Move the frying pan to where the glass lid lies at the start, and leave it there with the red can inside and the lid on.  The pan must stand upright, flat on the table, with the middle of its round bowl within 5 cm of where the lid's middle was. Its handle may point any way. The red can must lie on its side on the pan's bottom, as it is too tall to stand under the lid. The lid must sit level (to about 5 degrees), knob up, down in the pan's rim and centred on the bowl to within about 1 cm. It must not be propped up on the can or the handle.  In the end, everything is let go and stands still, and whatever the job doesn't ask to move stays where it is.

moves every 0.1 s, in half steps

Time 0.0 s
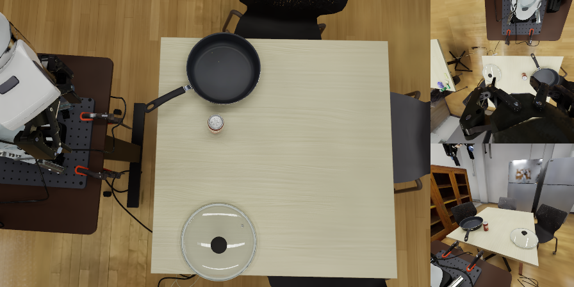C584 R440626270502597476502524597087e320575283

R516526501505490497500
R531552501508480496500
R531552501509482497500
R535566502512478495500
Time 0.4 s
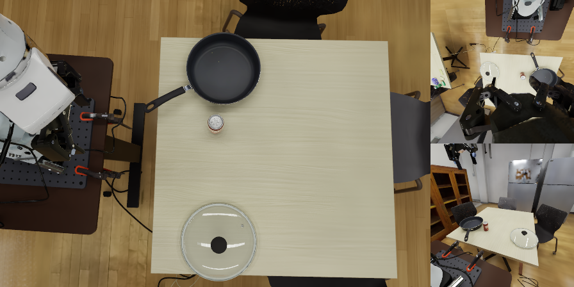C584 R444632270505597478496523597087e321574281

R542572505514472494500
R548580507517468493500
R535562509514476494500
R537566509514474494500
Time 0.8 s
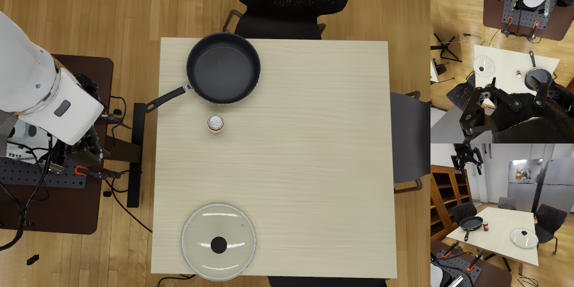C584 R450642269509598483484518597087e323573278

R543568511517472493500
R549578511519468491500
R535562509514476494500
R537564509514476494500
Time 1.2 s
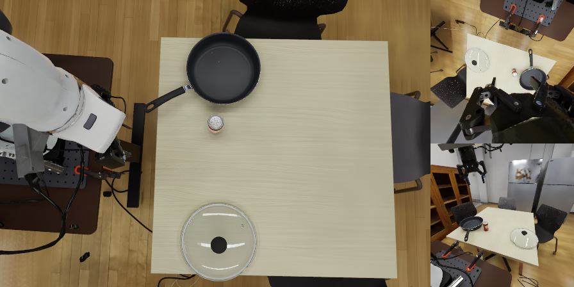C584 R455651270514599491472513595087e327571275

R542568513517472493500
R550578514519468491500
R537560509514476494500
R539564508514476494500
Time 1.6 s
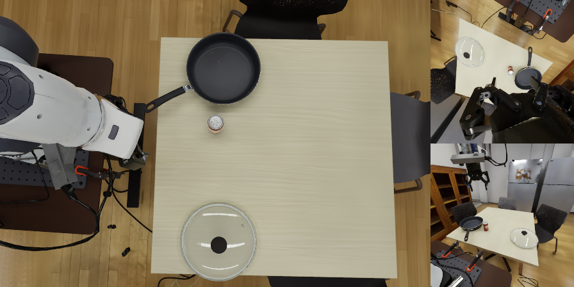C584 R461661270517598499460508592087e333569272

R545566510515472492500
R553576512518468491500
R539560508514476494500
R542564505513476493500
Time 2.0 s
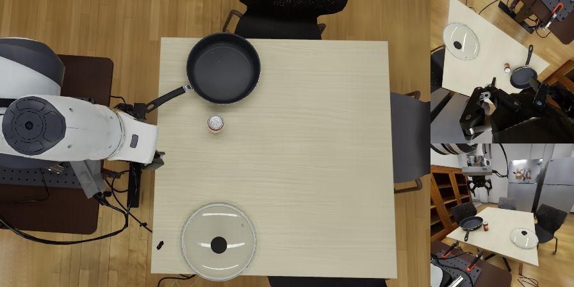C584 R467671271520598508449503586087e342567269

R548566507513474492500
R555576507516470490500
R542560505513476493500
R544564501510476495500
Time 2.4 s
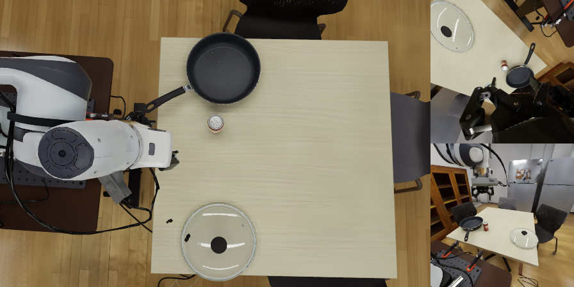C584 R472681272521596517438499579087e353566267

R552564502511474493500
R563572501514470490500
R554556496509478492500
R559562491506476494500
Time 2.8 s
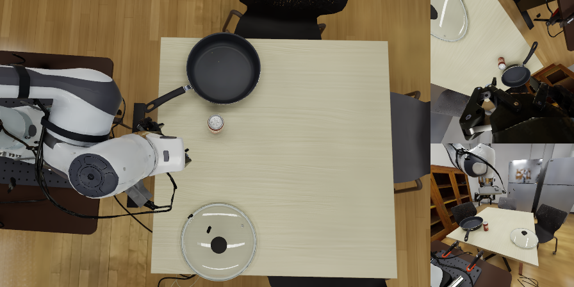C584 R476690273521594527429496570087e365565268

R563564492507474492500
R571574495509470490500
R557558491506476494500
R557564491506474495500
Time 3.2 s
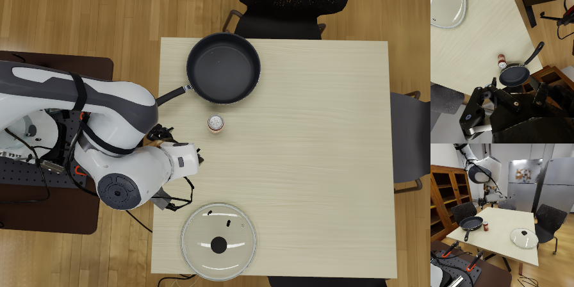C584 R482700273521592535421495561087e381567275

R563568494508472494500
R568576498511468491500
R555560492509476492500
R557568491509474492500
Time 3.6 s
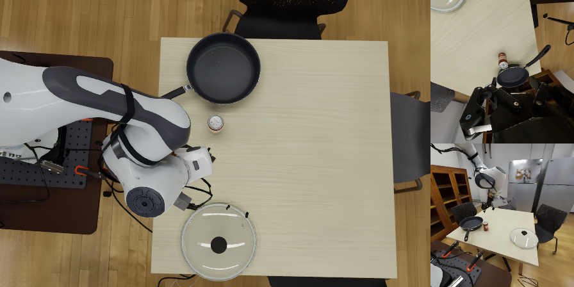C584 R488709274518589541413495550087e396573283

R560570496511472493500
R567576500516468490500
R556560496513476493500
R552568500513476492500
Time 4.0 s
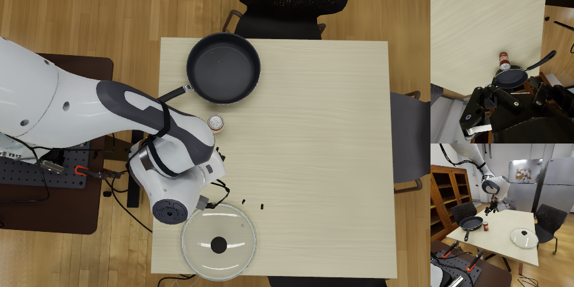C584 R494719274514587548407495538087e409581285

R552574508516472490500
R554578515518470489500
R548582519518470489500
R544580520516472490500
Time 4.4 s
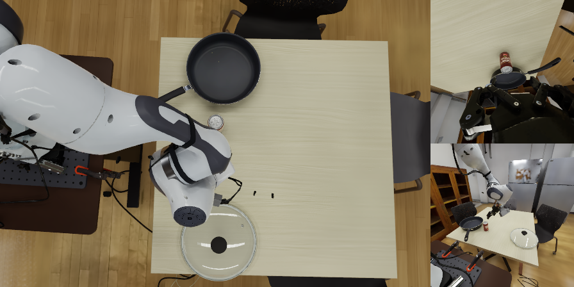C584 R498730276509583555403495524087e419590284

R538570520516474490500
R536556520514478490500
R533540516513484492500
R529528515511488491500
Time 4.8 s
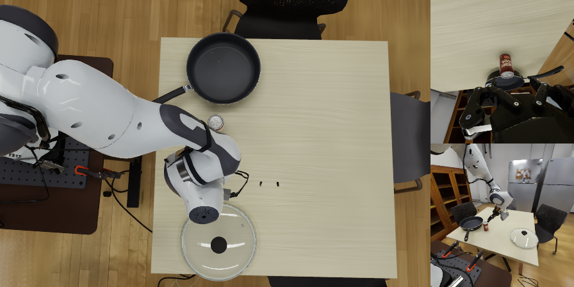C584 R500740279504581559401496513087e427599283

R526520512511490491500
R522514511511492493500
R520512510511492493500
R518510510511492493500
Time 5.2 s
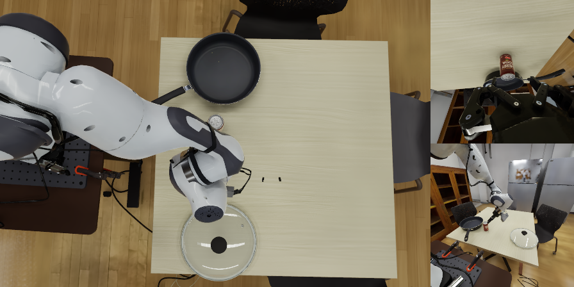C584 R500743281502579561400497508087e429603282

R517510512509494492500
R516510509509494492500
R517504507508496494500e506510475
R517498505508498494500e503506476
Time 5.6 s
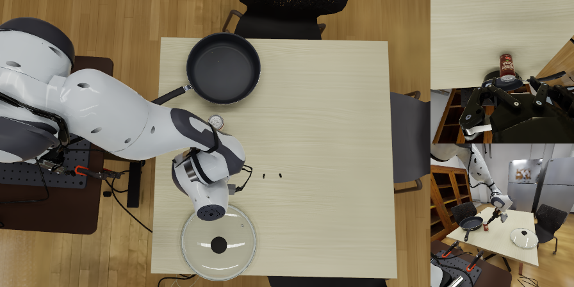C584 R501745282501578562400498505087e430605281

R516494501506500495500
R512494495504500495500
R512494495
R511494497
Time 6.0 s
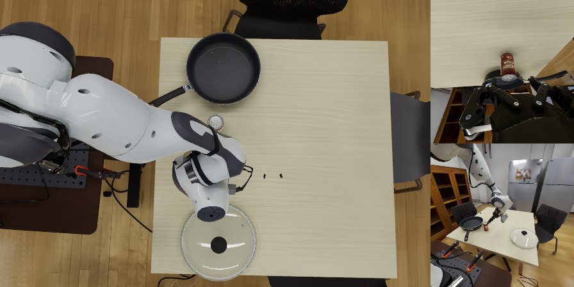C584 R502745282502577563400499505087e430605280

R509494497
R505496497
hold
hold
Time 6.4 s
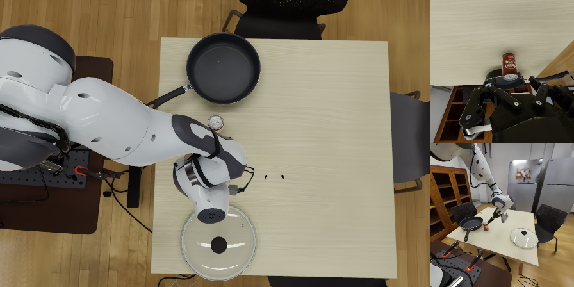C584 R503744282504577564400500505087e431605279

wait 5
R498514514
R498530527
R498552546
R500570554
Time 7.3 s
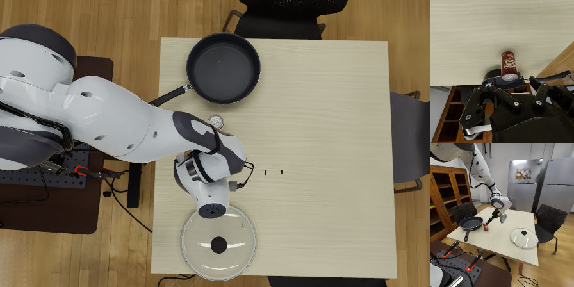C584 R502747286502576565400500504087e431606279

R503562543
R506560540e519538506
R511554533e516536503
R513548531
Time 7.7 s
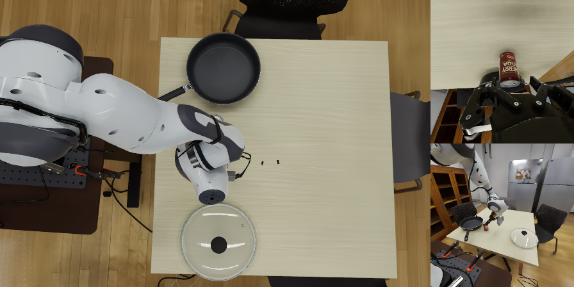C584 R501755293501577564400499503087e433610281

R514538523
R513536519
R512532514
R513530512
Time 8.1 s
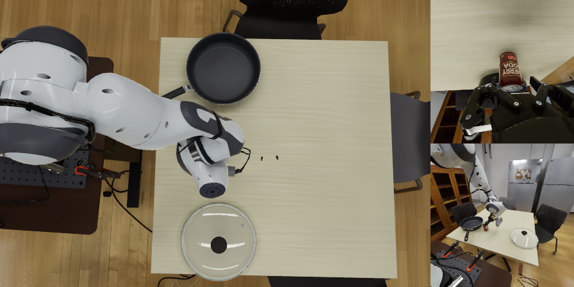C584 R501759296501577564400499503087e434613281

R511528512e509522490
R511528512e508520488
R510522507
R508518502
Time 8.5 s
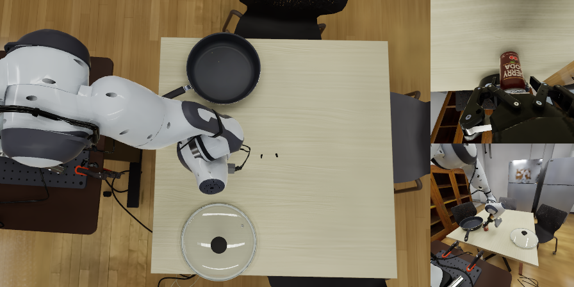C584 R502761298502577564400500504087e435614281

R506518500
R506516502
R506518502
R506516502
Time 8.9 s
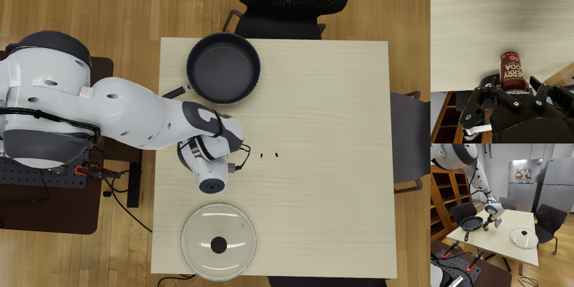C584 R502762299502576564400500504087e435615280

R504516501
R504516499e504510487
R505514497e504510487
R503512497
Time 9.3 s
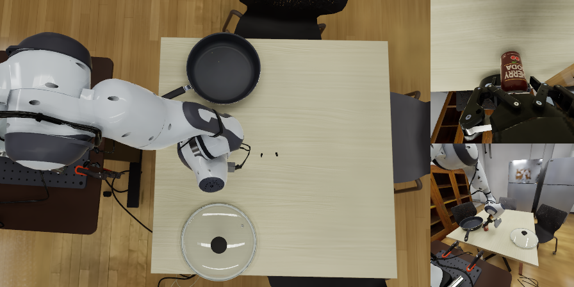C584 R502762300503576564400500505087e436615280

R502512494
R499510496
R501508498
R500506500
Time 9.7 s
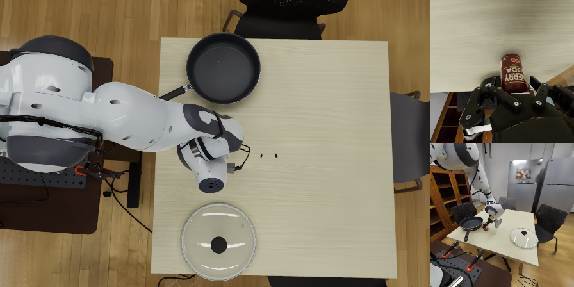C584 R502764299504577564400500505087e436616279

hold
hold
hold
hold
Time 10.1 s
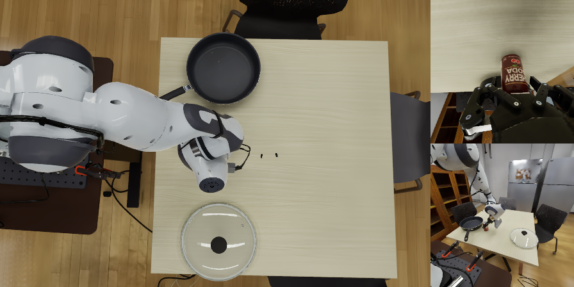C584 R503764299503577564400500505087e436617279

R500498500500500500460
R500498500500500500460
R500498500500500500460
R500498500500500500460
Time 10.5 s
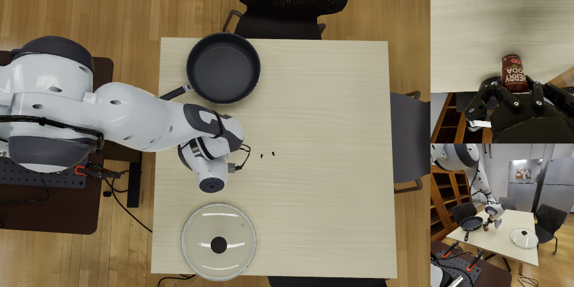C584 R503764299503577564400500505062e436617279

R499498502500500500460
R497498501499500502460
R497498501499500502460
R497498501501500503460
